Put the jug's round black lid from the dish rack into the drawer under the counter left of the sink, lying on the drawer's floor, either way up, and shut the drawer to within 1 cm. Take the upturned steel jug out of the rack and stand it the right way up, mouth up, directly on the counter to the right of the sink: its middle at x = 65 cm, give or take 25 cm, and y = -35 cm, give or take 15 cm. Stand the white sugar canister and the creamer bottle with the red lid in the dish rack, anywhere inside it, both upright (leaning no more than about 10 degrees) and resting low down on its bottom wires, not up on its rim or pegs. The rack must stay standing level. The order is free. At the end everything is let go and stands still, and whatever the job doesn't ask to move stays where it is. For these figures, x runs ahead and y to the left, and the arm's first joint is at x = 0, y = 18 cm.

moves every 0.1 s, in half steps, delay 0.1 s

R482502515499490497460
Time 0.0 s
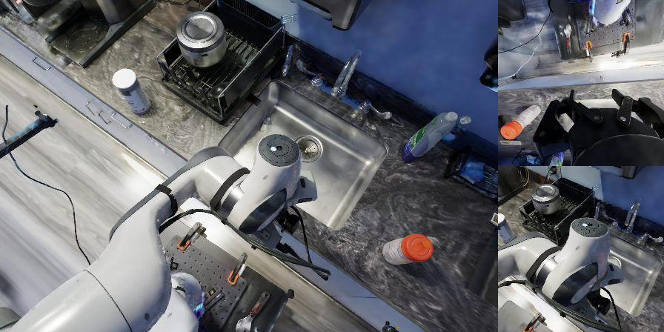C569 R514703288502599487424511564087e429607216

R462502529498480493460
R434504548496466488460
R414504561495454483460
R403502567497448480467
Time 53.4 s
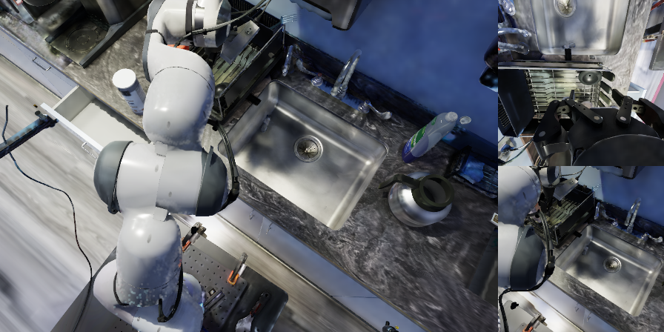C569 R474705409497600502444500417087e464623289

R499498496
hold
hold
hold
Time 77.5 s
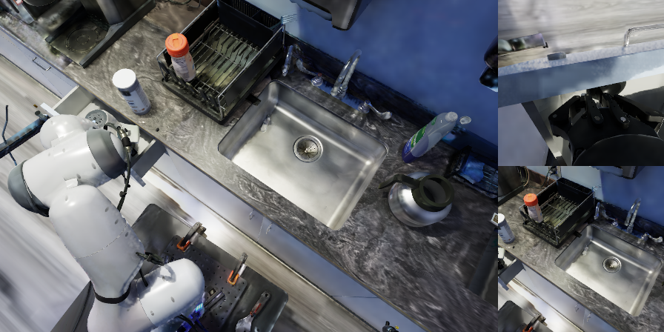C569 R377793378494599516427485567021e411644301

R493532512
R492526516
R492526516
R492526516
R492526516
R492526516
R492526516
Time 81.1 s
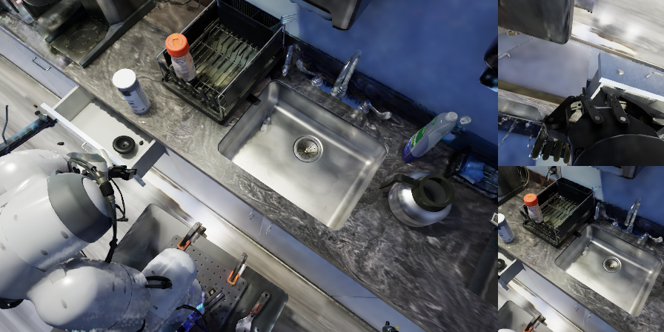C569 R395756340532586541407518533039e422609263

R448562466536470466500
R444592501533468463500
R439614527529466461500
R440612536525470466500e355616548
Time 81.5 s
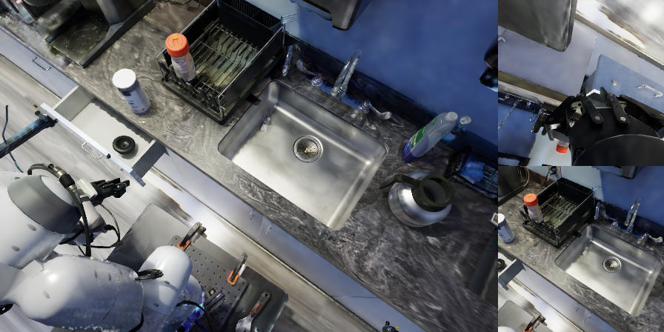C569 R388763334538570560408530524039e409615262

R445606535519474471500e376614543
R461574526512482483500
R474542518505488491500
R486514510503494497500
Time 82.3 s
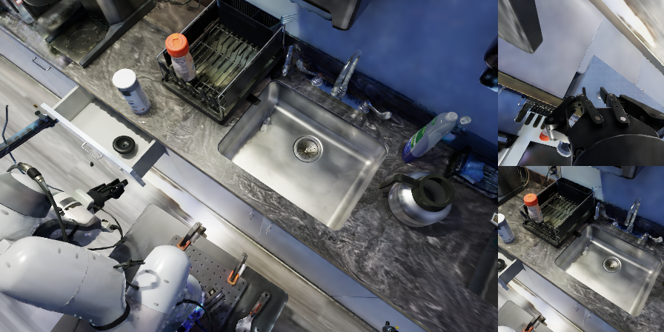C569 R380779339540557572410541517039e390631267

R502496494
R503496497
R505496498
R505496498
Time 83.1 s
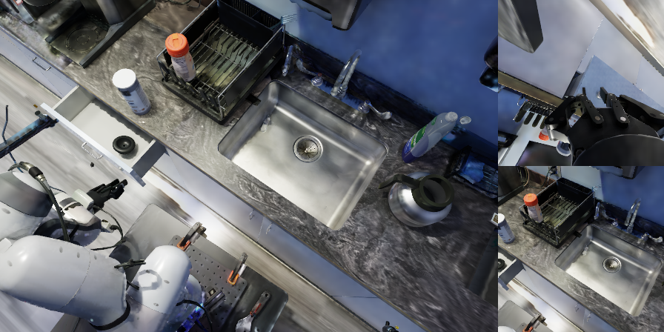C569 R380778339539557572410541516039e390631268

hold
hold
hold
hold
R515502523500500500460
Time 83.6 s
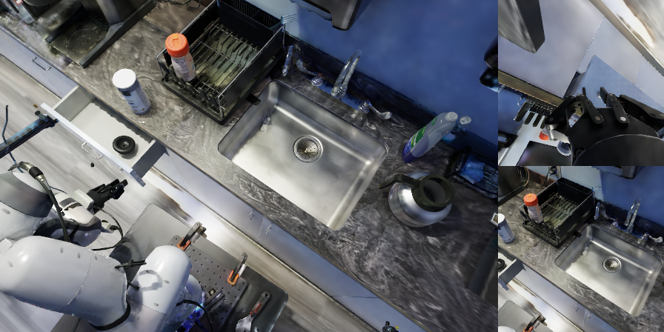C569 R380778339539557572410541516039e391630268

R530502547500500500460
R549504571500500500464
R557506582497500501474
R561510586496500501484
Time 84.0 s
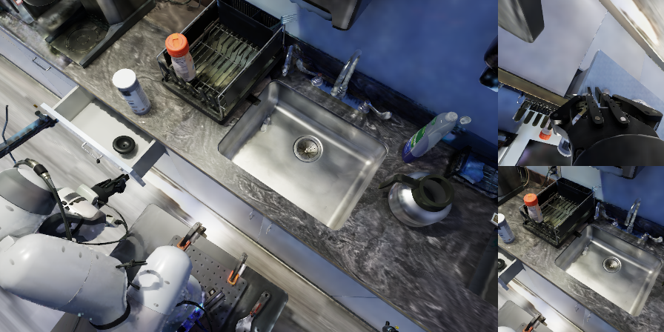C569 R384777344539556573410542516011e392630270

R500500500500500500500
R500500500500500500506
R491498488500500500506
R493498491
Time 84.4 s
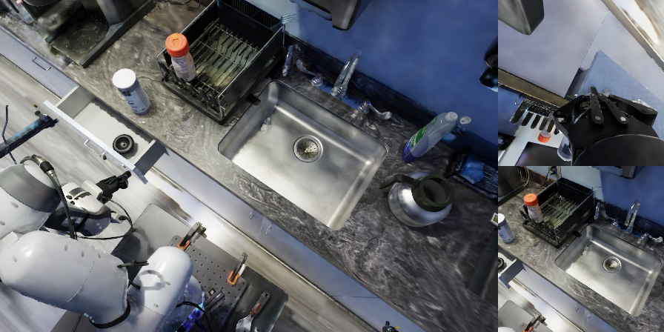C569 R385777346538557573410541515004e393630271

R498498493
R499498496
R499498496
R499498496
R505498504501504498493
R510498512501504498493
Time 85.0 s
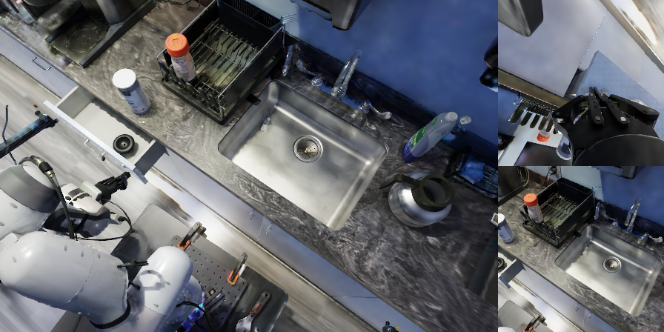C569 R385777346537557573410541514005e393630271

R519500524
R524500534500504500500
R531504549
R537506562
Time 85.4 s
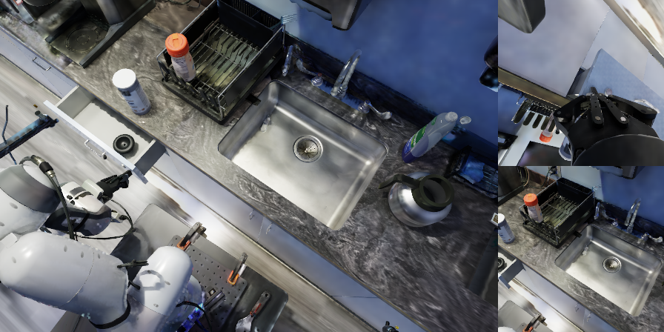C569 R387776347539556573410541516000e394630271

R550508580
R560508594
R563508602
R565510602
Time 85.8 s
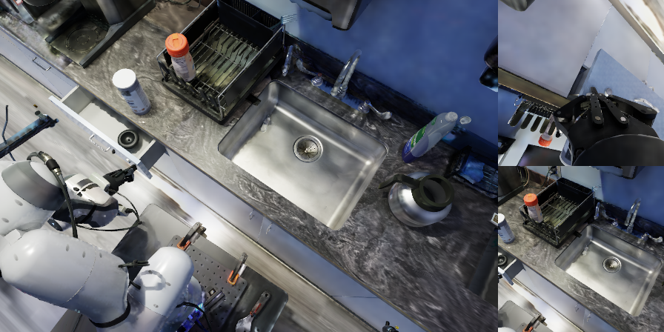C569 R392776354539557573410541516000e395630274

R561514601
R556518597
R551520589e514530554
R545520582e515530552
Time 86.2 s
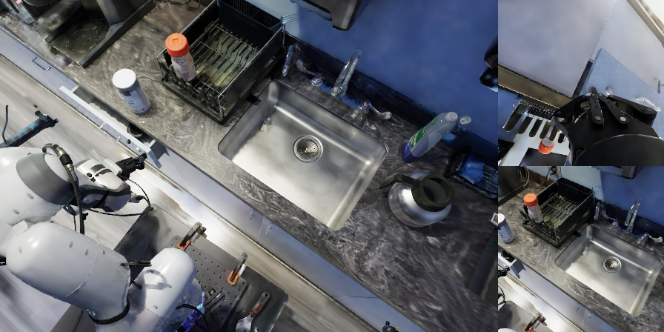C569 R400775365539557572410540517000e398631279

R536520570
R529520561
R523520553
R520520550
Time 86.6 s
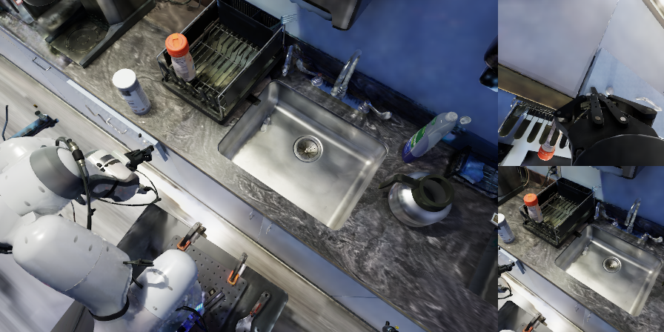C569 R405775373540556573410540518000e401632284

R515520541
R511520536
R506520530497496497500
R505520527497496497500
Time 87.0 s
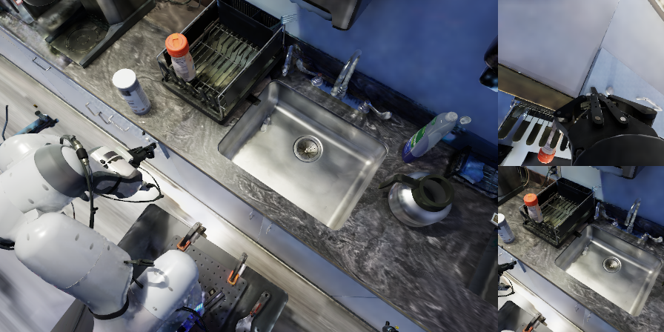C569 R407775376540556573410540519000e401633285

R505518523
R506514519
R505512517
R505510515
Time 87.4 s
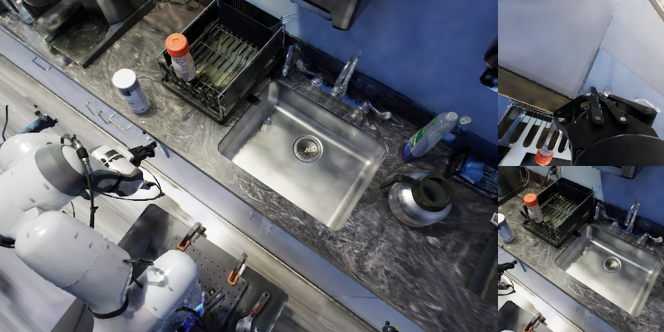C569 R407776377540556573410541518000e401634286

R505508510
R504504506
hold
hold
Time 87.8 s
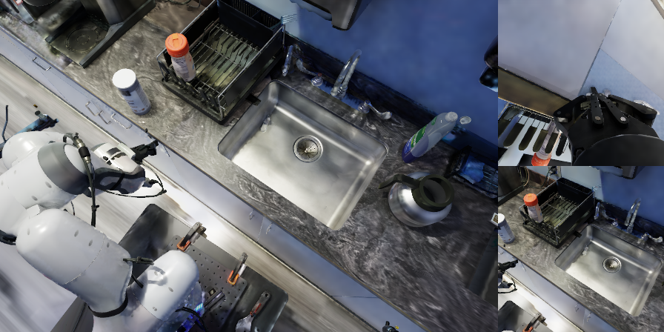C569 R408778379540556573411542517000e401636287

R498498495
R498498495
R498498495
R498498495
R498498495
R498498495
R498498495
R498498495
R498498495
R498498495
R498498495
R498498495
R498498495
R499498496
R499498496
hold
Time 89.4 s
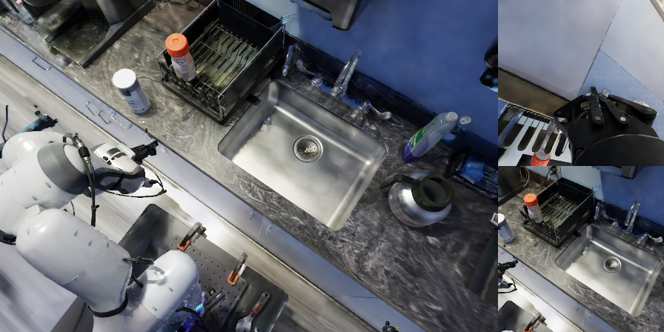C569 R408778379540556572411542516000e401636287

hold
hold
hold
hold
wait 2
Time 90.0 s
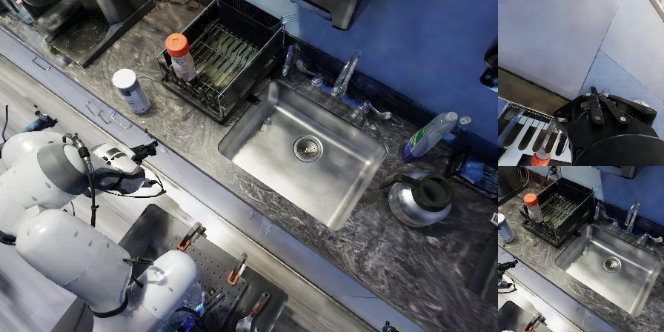C569 R408778379539557572411542516000e401635287

hold
R489486477500500500540
R476472453500500500540
R466450424497500501540
R461430407496500501540
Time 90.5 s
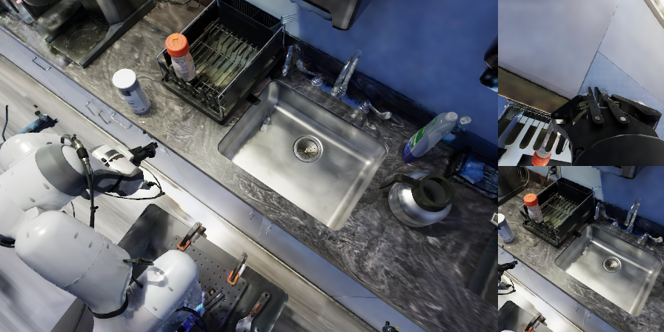C569 R406777375539558572410541516017e401633285

R480412414481496500540
R505400427466492500540
R530398451451490501540
R545402469443488505538
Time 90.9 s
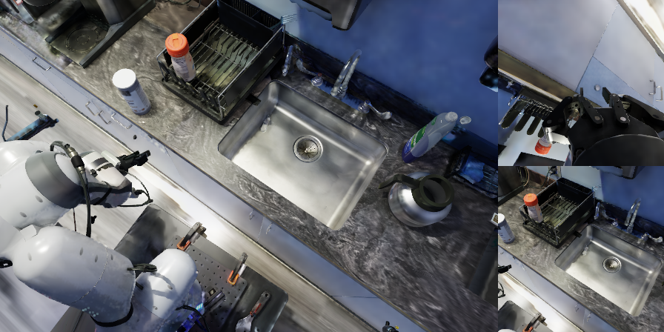C569 R400767363537565567410542510054e407623276

R550404484442484507529
R539430491457486506519
R532436493462484505510
R520458490471486504500
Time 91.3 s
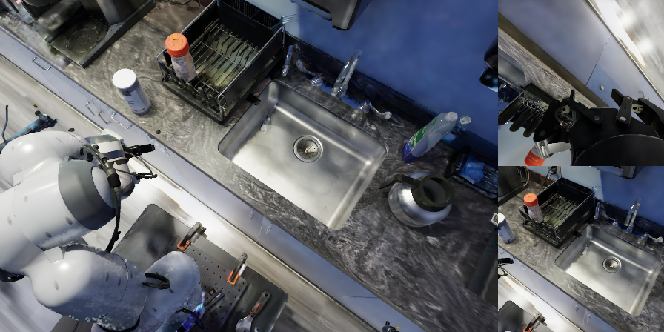C569 R407754361532581549408540495087e424612270

R519450500470482506500
R517454506476482506500
R522438516474478508500
R520444516478480507500
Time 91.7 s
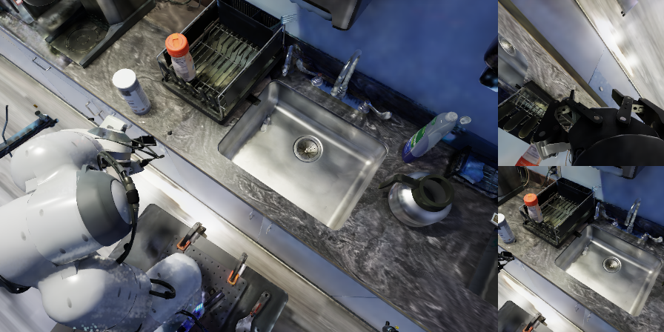C569 R410747361527588539408535482087e431608266

R521428525478474509500
R520438522483476507500
R523424530480472508500
R521436525483476505500
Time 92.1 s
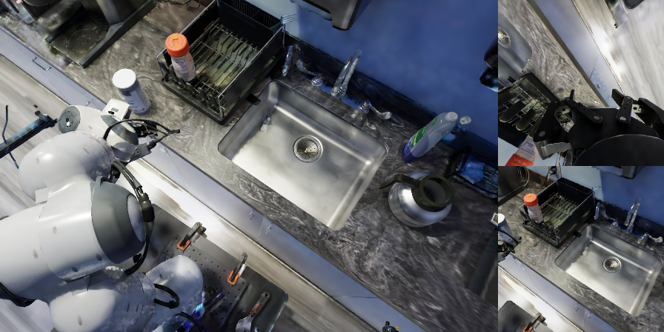C569 R412738364518593532409528468087e437606261

R525418537480470508500
R518434532483476505500
R522414544480468508500
R520402556481460512500
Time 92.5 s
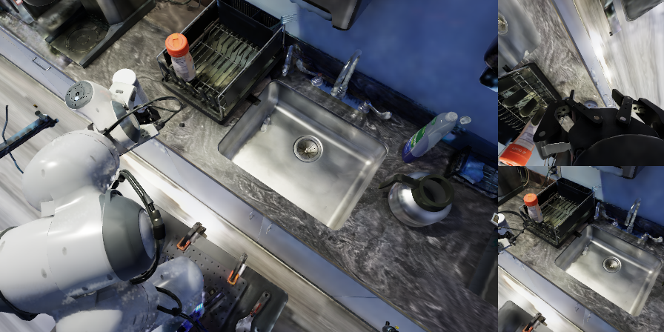C569 R415727367509596525413520455087e441604257

R519386571481452519500
R511392581491450524500
R499404585501448528500
R485426584508450531500
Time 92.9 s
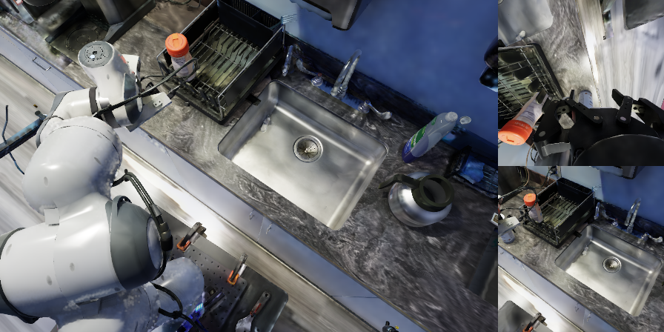C569 R417712376493598519424507435087e443604255

R476442583514452531500
R473452586516454531500
R474458589518454532500
R471466594518456532500
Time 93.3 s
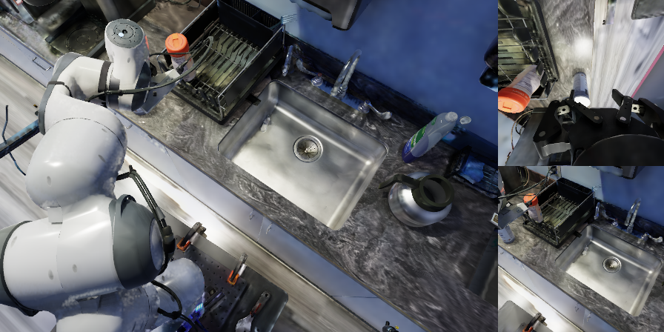C569 R413701384469593522441500419087e444604257

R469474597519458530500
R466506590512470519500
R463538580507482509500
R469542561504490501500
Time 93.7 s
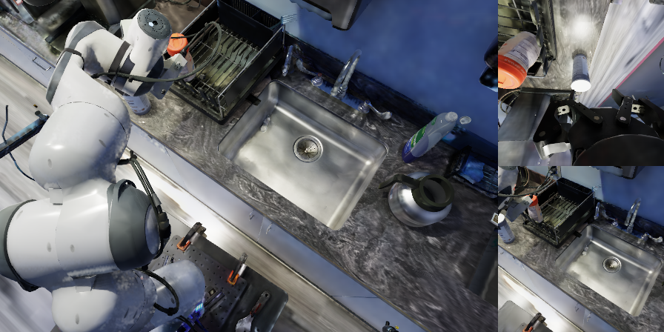C569 R408696394451584523457500410087e441606264

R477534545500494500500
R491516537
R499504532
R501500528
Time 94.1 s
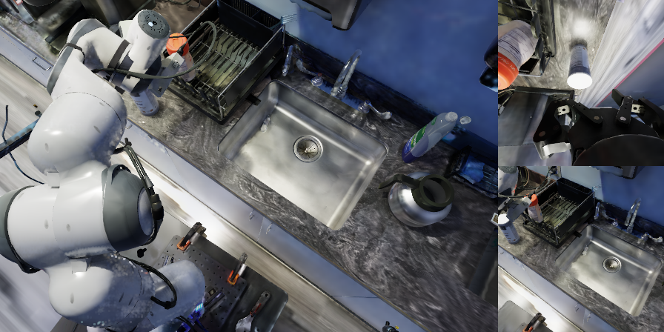C569 R405701397451584522459500409087e438609270

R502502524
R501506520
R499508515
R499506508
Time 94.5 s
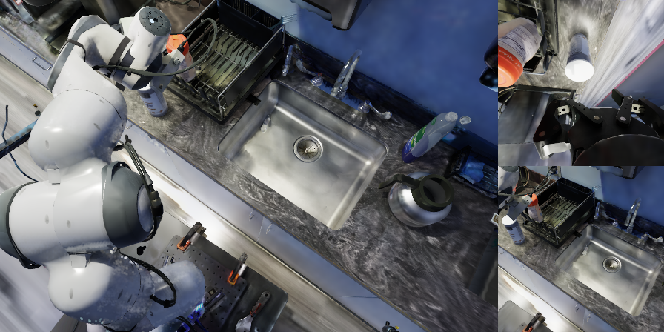C569 R405701400450584522459500409087e438609271

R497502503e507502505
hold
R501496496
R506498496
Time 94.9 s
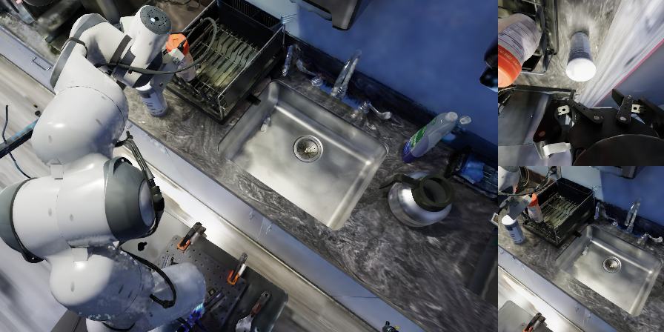C569 R404702401449583522460500408087e438610273

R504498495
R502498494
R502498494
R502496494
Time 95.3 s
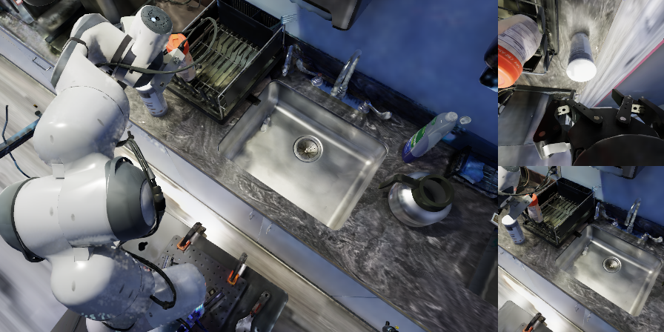C569 R405702401450584522460500408087e438610273

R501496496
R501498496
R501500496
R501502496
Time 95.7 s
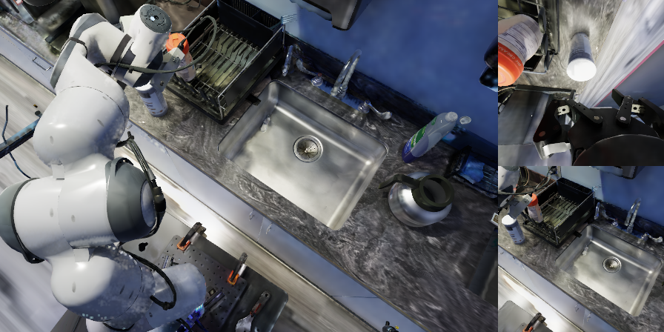C569 R405701401450584522460500408087e438610273

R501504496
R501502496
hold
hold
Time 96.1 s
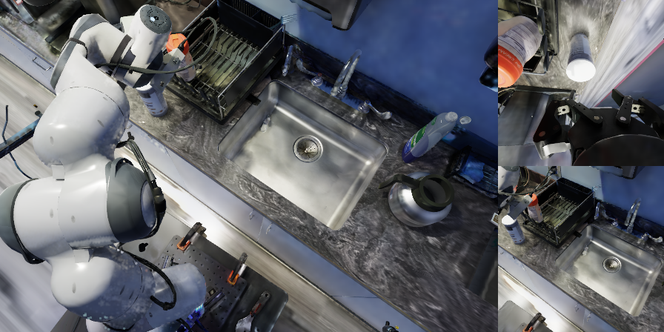C569 R405701400450584522460500408087e438610273

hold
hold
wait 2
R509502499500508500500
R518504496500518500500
